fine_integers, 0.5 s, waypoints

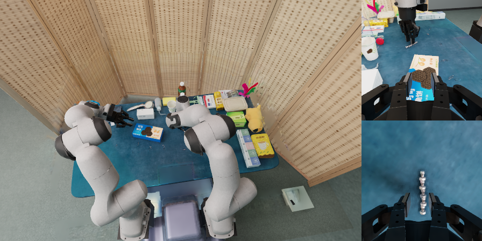R 567 -53 38, 0 -1 -100, -62 78 -1, 30. L 543 308 157, -10 -88 -46, -99 12 0, 31. Camera -152 -15 1259, 54 -2 -84, -3 -100 0
56664,-5252,3805,10355,-29596,133,3011,54301,30837,15736,14404,-16210,8827,3109

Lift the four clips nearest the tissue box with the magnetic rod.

54570,-6203,2007,10584,-29595,22,3020,54301,30837,15736,14404,-16210,8827,3107
